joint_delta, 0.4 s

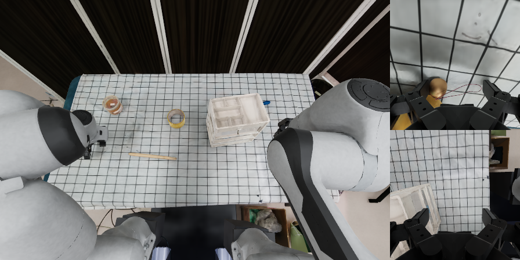R joints 0 -41 1 -153 0 113 45, 332 -245 319, 0 -1 -100, -100 -2 0, 85. L joints 4 27 33 -142 52 169 11, 360 558 10, -10 40 -91, -96 -26 -1, 85. Camera 160 10 874, 36 3 -93, 9 -100 0

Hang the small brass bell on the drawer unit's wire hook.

L470463553437532505460501
